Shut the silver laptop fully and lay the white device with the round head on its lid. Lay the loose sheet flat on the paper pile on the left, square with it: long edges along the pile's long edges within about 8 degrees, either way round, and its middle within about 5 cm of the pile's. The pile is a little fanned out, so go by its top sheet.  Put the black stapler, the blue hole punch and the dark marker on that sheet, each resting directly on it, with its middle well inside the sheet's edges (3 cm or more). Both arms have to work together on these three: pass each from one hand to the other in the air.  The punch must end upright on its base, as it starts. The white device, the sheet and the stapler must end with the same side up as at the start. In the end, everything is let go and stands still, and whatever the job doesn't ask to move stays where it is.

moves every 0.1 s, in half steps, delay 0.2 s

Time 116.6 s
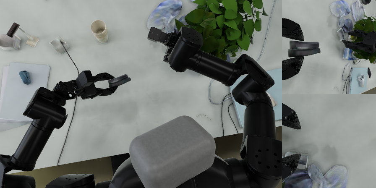C580 R539757352494597523539481590059e595684288 L476739306572563529538500407038e403687207

R532518536498518494500
R524514530500514496500
R513508517498508498500
R513506513498508498500e491488507
R511504513500508498500
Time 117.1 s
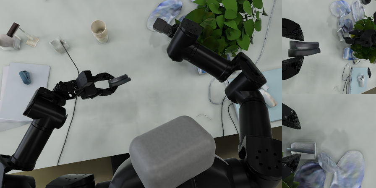C580 R547762359502598522549480585059e590684289 L476739306572563529538500407038e403687207

R511504515500506498500
R507504511498506500500
R507502511
R503502508500504500500
R503502508
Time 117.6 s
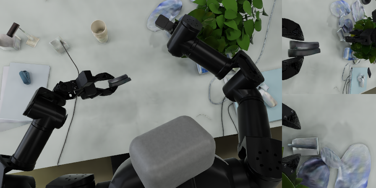C580 R551764362505598521554480582059e587682290 L476739306572563529538500407038e403687207

R503502508500504500500
R506502506
R500498504
R498496504
R498496504
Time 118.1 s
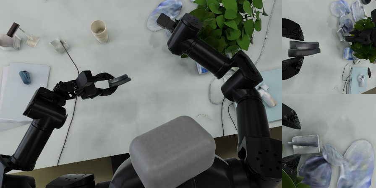C580 R552765363506598521555479581059e586682290 L476739306572563529538500407038e403687207

R498496504
R498496502
R496498502
hold
hold
hold
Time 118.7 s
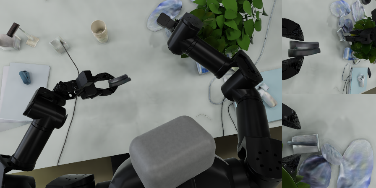C580 R552765364506598521555479581059e586682290 L476739306572563529538500407038e403688207

hold
L493496514504496500490e502504500
L476486552512484497490e510516499
L449472603521464491490e522532498
L408462638529446486490e537548493
L357456652533430482490e547558485
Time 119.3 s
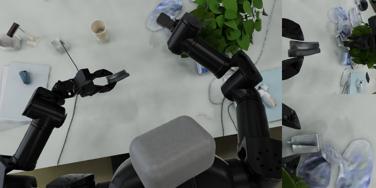C580 R552765364506598521556479581059e586682291 L471736317569558543549506413038e406691206

L296468640531414480490e560564480
L240490604527402480490e568566473
L196526543521392479490e576564467
L173570469514388479490e581558462
L301562454503434484490e550532473
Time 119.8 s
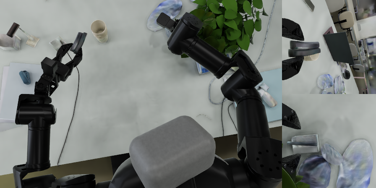C580 R552765364506598521556479581059e586682291 L425729346528533590593513466038e418703203

L314586409499434486490e550528473
L276610354497414486490e564532468
L340606374493440487490e548522473
L378602359491446489490e544518477
L372602329491438491490e550516475
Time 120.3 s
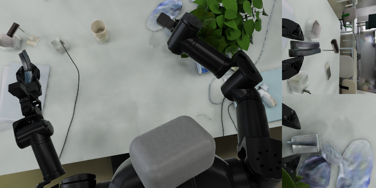C580 R552765364506598521556479581059e586682291 L367750326465532588593501536038e433713195

L387626306485440489490e550514471
L443580374490464493490e531508482
L478528448498484498490e513504493
L495506488
hold
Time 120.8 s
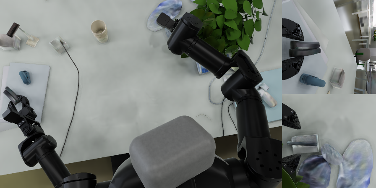C580 R552765364506598521556479581059e586682291 L344771292436540565571500570038e442716191

L500502498
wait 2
L500506498
L500512498
L502510500
L502506502e486494495
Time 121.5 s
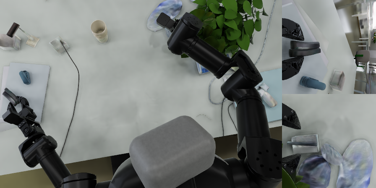C580 R552765364506598521556479581059e586682291 L344771291435540564570500571038e442716190

L500506504e482492493
L498508500
L500508500
L500504500
L500504502
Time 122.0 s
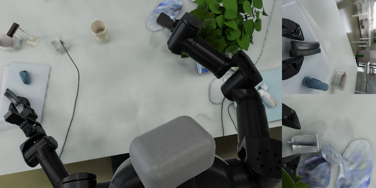C580 R552765364506598521556479581059e586682291 L344774291435540564570500571038e441715190

L500504504
L500506504
L500506502e486494497
L500506502e484494495
L500508500
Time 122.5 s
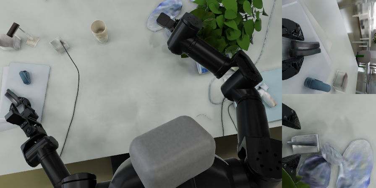C580 R552765364506598521556479581059e586682291 L344775291435540564570499571038e441715191

L500508500
L500506502
L500502504
hold
hold
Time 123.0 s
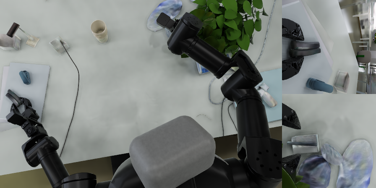C580 R552765364506598521556479581059e586682291 L344777291435540564570500571038e439715191

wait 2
L500500502498502500514
hold
L500500500500500500496
L500498500500500500492
L500500500500500500492
